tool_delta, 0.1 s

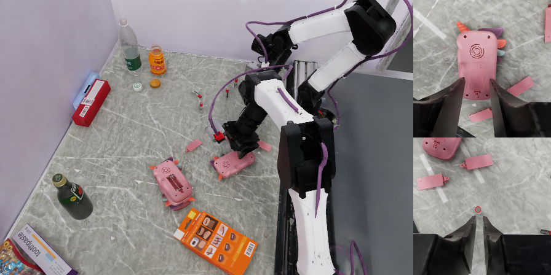R 160 778 709, -53 54 -65, -77 0 63, 12. L 94 780 517, -43 87 -25, -51 0 86, 38. Camera 850, 1 81 59, 100 -1 0

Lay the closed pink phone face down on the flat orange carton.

R500500500500500500499 L492504511499500499540
